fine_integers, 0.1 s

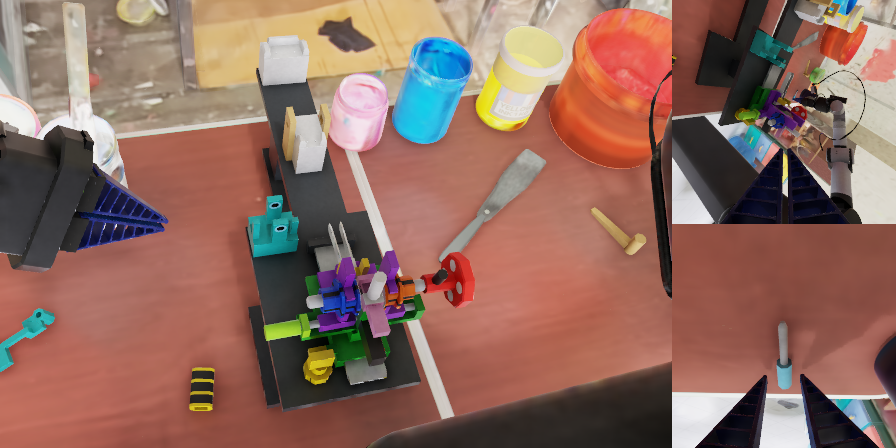R 225 -543 19, -26 -2 -96, 9 -100 0, 35. L 373 197 342, 2 -82 -57, 44 -50 74, 7. Camera 38 198 856, 49 -26 -83, -28 -95 14
22540,-54313,1942,30983,1384,-4139,3490,37263,19733,34159,21220,5098,-2373,672

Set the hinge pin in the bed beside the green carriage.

22335,-54392,1346,30974,1354,-4154,3574,37284,19735,34163,21214,5103,-2366,612
